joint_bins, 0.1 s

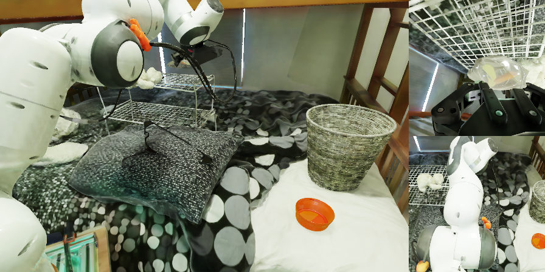R joints 37 39 6 -59 45 119 -88, 538 659 415, -17 75 -64, -94 -32 -14, 26. Camera 230 -347 621, 33 81 -49, 92 -40 -4

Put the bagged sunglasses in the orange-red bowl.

128 128 128 128 128 128 128 0
